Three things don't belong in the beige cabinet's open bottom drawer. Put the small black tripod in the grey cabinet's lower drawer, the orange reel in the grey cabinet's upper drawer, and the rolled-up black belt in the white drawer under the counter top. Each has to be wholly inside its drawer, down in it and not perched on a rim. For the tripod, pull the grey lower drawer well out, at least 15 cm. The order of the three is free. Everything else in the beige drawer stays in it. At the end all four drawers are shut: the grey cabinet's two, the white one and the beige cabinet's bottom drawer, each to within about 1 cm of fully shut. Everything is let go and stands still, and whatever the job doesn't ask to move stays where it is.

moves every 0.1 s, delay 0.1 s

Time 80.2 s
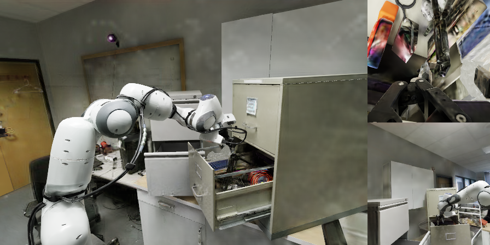C513 R556592483536587533433499574065e439520391

hold
hold
R499499499
R498499499
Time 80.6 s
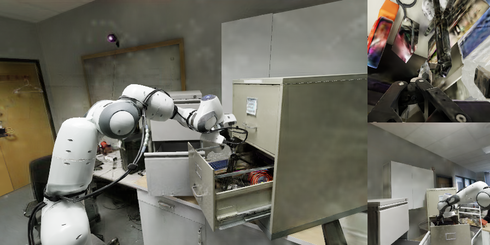C513 R557593484535588533432500574065e441521391

R498499499
R498499499
R498499499
R499499499
R499499499
R499499499
R499499499
R499499499
R499499499
R499499499
R499499499
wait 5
R502509502
R506516505500499500500
R511527509
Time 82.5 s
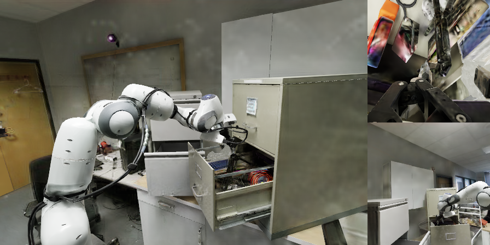C513 R557593483535588532432500574065e441521391

R516535513501498499500
R516529513
R518527516502498498500
R518523516502498498500
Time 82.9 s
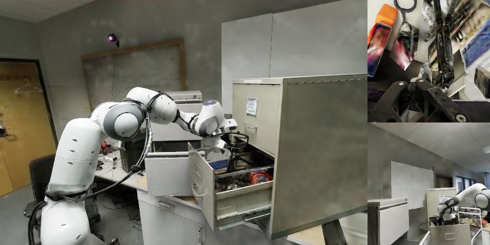C513 R558601484534589531432500573065e443523393

R516516516502498498500
R516516516502498498500
R516515515502499498500
R515515515502499498500
